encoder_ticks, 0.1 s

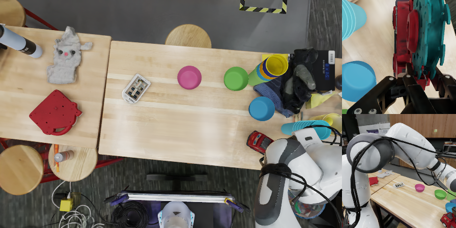R joints -23 4 -27 -124 2 128 -109, 351 -419 171, 0 0 -100, -84 55 0, 30. Camera 449 -3 963, 6 3 -100, -1 -100 -3
1784,2093,1739,639,2076,3503,810,30

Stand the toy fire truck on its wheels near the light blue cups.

1768,2154,1742,681,2123,3514,729,0
